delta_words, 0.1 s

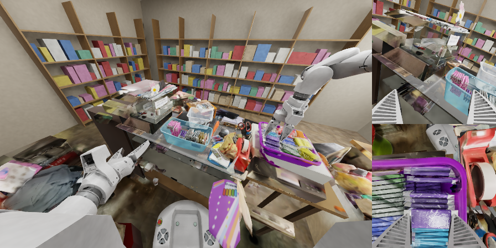R 515 422 455, 0 100 0, -86 0 51, 67. L -229 385 335, 1 33 95, 95 -31 10, 119. Base. Camera 593, 1 60 80, 100 -2 0

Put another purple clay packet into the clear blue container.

R up 11 near 1 tipaway 0 close 4 L right 0 tipaway 0 close 1 B500500500
